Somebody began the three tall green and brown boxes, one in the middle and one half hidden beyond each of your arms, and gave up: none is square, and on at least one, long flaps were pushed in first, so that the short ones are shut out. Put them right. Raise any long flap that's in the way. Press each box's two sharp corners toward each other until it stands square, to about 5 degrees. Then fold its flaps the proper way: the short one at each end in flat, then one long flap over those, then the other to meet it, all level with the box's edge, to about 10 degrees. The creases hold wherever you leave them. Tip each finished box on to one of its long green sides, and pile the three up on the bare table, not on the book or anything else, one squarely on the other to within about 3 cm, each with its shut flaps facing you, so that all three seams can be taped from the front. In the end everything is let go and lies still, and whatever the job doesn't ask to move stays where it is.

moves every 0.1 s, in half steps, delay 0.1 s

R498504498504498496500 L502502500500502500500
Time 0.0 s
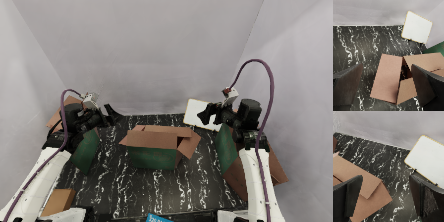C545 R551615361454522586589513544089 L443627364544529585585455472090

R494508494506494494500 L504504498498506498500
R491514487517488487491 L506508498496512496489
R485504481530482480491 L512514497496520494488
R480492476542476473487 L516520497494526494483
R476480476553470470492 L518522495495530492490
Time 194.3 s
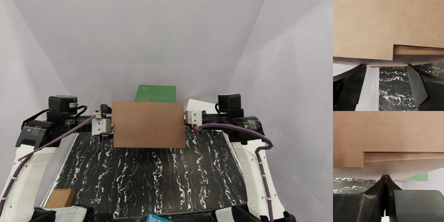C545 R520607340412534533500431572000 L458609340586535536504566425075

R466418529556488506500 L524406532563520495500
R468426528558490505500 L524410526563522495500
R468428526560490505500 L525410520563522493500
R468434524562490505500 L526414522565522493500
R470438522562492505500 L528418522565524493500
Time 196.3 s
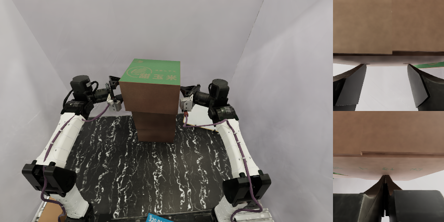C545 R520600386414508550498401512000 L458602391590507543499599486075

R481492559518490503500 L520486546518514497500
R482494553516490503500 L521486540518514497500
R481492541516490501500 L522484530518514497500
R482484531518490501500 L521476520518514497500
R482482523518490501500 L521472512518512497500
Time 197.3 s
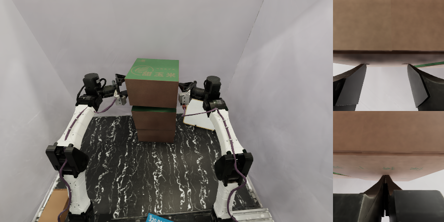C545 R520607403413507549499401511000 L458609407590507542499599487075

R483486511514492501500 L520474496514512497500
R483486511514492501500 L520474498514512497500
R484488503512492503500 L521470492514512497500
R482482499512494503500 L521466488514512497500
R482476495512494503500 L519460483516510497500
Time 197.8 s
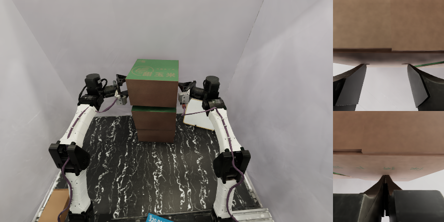C545 R520608405413506549498401510000 L458612410591507542499599486075

R483478493512494503500 L520458481516510497500
R483478493512494503500 L520458481516510497500
R483478493512494503500 L520458481516510497500
R483480493510494503500 L520462481514510499500
R485488493506494502500 L517470483510510499500
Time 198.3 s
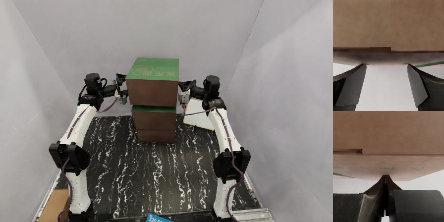C545 R520606405413504549499400506000 L458609410591505542499600491075

R485496493502494500500 L517482485506510498500
R485502493498494500500 L519496487502510500500
R485504493498494500500 L519504489500508500500
R485502493498494500500 L519504491500508500500
R485502493498494500500 L519504491498508500500
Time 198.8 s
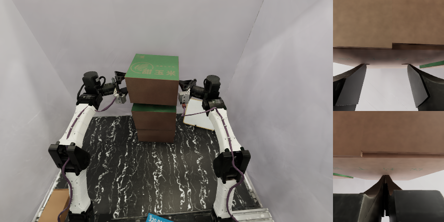C545 R520605405413503549499400504000 L458606409591503541499600494075

R485508493498494500500 L517512491498508500500
R485514493498494500500 L519520489498508500500
R485526493496494502500 L517538489498508500500
R485540493496494502500 L517556489496508500500
R485538489496494502500 L517552483496508500500
R483516481502494502500 L516524473502508500500
R486492475506494502500 L515496465506508498500
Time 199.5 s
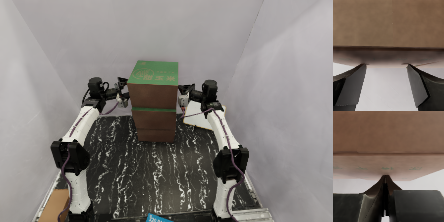C545 R520614408413505549499400508000 L458617412591505541499600491075

R488496475504494502500 L515500467502506500500
R492492477 L508498469500506500500
R498492478 L502498470498506500500
R508490479 L492498473496506500500
R518490479 L484498475496508500500
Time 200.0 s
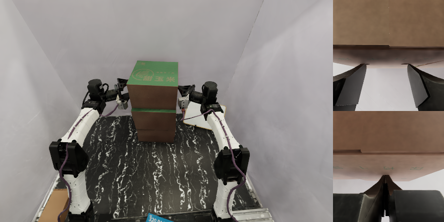C545 R520614407412503547499400504000 L458617411591503540499600495075

R520490481 L482500477494506500500
R525492484 L477500480494504500500
R531492488496504502500 L471500486
R537492491494506502500 L467500489494496500500
R543492493494508502500 L462500493494494500500
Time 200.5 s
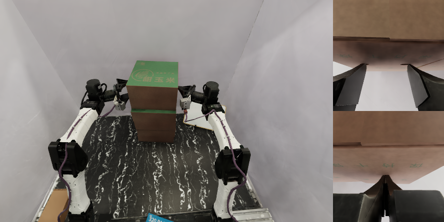C545 R520614404409502542499400503000 L458617408594502534499600495075

R541492495494510502500 L466500495494492502500
R540492497494510502500 L462502497494490502500
R544492497494512502500 L456502503494488502500
R542492499494512502500 L456500505494486500500
R542492501494514502500 L457500507494484500500
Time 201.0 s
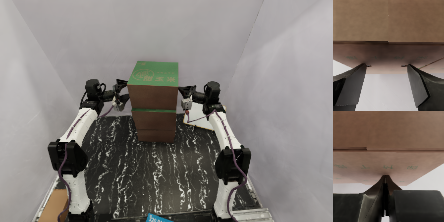C545 R521614403408503540499400504000 L457617406596502529499600495075

R540492501494516502500 L459500509494482500500
R538492503494516502500 L461500509494482502500
R538490503494516502500 L461500511492482501500
R538488503496516502500 L461502511492480501500
R536490503496516502500 L465500509494482500500
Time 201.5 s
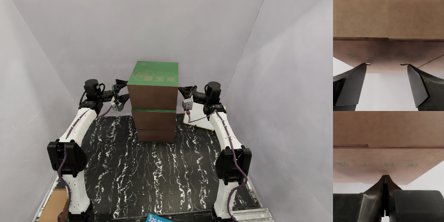C545 R522613403408503540499400504000 L456617406595503530499600494075

R526494504496512500500 L473496506496484500500
R513502507496508500500 L488496505498490500500
R503510510494504500500 L495500508
R501510508 L499508508
R500504506 L502508506
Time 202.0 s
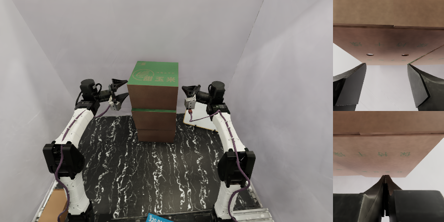C545 R526612403411503545499400506000 L452616407593503537499600493075

R498502506 L502506504
R498500504 L502506502
R498500504 L504506502
R498504504 L504506502
R498506506 L502506502
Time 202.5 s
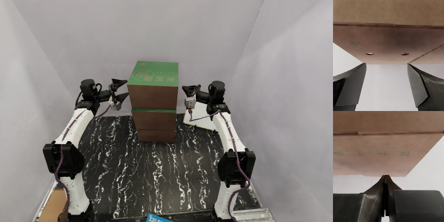C545 R526612403411503545499400506000 L452616407593503537499600493075

R498508506 L502506502
R498508504 L502506502
R498508502 L502506504
L502504504
L502504502
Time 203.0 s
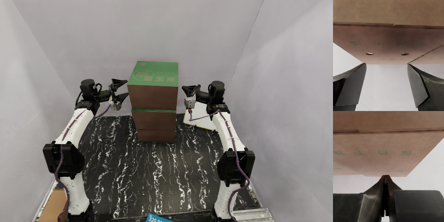C545 R526612403411503545499400506000 L452616407593503537499600493075

L502504502
L502504502
L502504504
R501498490 L499500492
R504494478 L496494480
R518488453 L482484454
R530472426 L467476429
R530450426508500501500 L468458427506500500500
R539430415512502505514 L457436414508498497500
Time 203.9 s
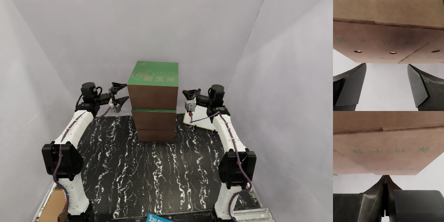C545 R530617400412506547500401512000 L449621404592506538500599486075

R541438411507504509508 L453438410507496492500
R541468415493512517520 L455464412493488485505
R538474423484518525511 L458472422488480479505
R532474430479524532526 L467472431484474473506
R529472438477530536517 L469470437480468468500
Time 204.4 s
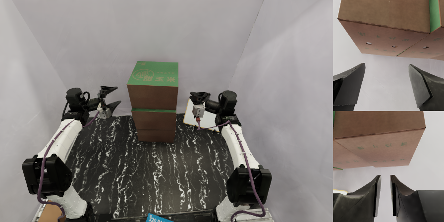C545 R536614386415501552509402517024 L441618390589501545509597479080

R532474444475536538528 L464468445479464466500
R536476449475538540517 L460468449479460466500
R536480451475538540527 L458472451479460466505
R536484457475536538517 L457480457478462468505
R529488466479530532512 L462484467482466475500
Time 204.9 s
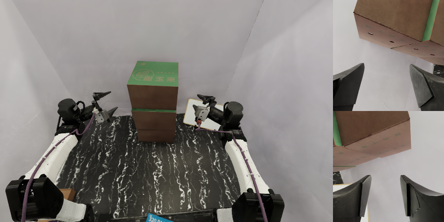C545 R542613376428496569532409528067 L437617380579495561531589466086

R522490472482526527515 L466488473486470479500
R518498475482520523514 L470494480485474481500
R514504477482518521510 L472502480485478483500
R512506477482516521500 L476502478485480485500
R508506479485514517500 L477502480489482487500
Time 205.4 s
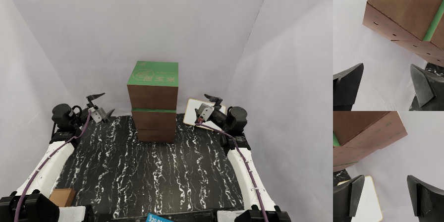C545 R546611372437493578546416530082 L434615377570493571545582463086

R506506476487512517506 L480502478489482489500
R508506477487512517506 L480502476491482489500
R506506478489510513500 L483502481493486491500
R501502484491508509500 L487500485496488494500
R499500488493504508500 L491500489498492496500
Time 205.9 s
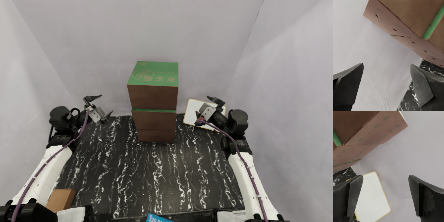C545 R547612370442494582553421531087 L432615375565494576552577462086

R497502490496502506500 L491500491500494498500
R497500490 L493500489
R497498490 L495498490
R497498490 L495496490
R499496492 L496494494
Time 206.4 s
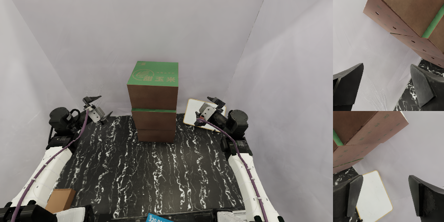C545 R547612369443494582554423532087 L431616374563494577553576462086

R498498496 L496496498
hold
R500504502
R500504502
hold
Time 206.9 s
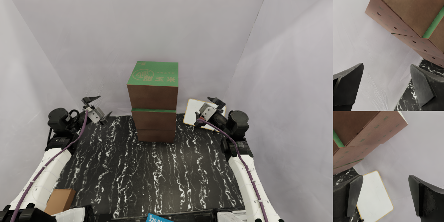C545 R547612368444494582555423532087 L431616373563493577553576463086

hold
hold
hold
hold
hold
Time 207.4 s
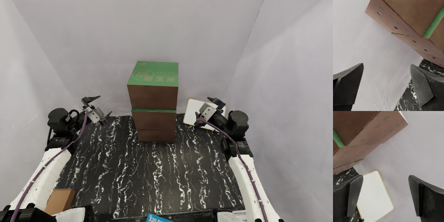C545 R547612368444494582555423532087 L431616373563493578553576463086

hold
hold
hold
hold
hold
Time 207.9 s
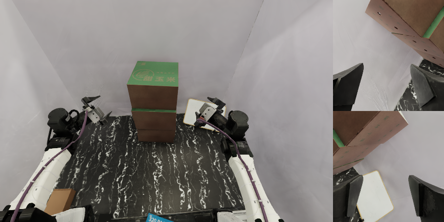C545 R547612368444494582555423532087 L431615373563493578553576464086

done
